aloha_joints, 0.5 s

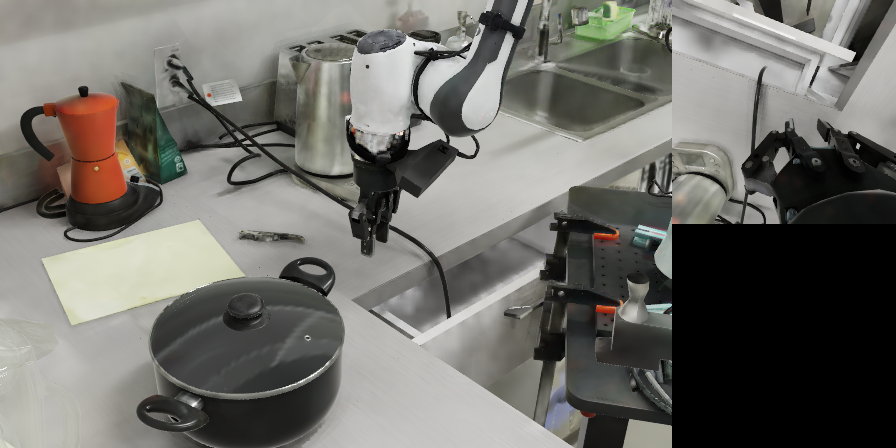R joints -43 35 34 -133 -57 154 57, 487 -19 58, 1 -5 -100, 30 95 -4, 45. Camera 276 1111 751, 21 -84 -50, -97 -24 0
[-0.744, 0.606, 0.596, -2.325, -0.992, 2.684, 1.002, 0.51]

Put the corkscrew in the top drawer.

[-0.773, 0.803, 0.664, -1.982, -0.858, 2.486, 0.543, 0.50]
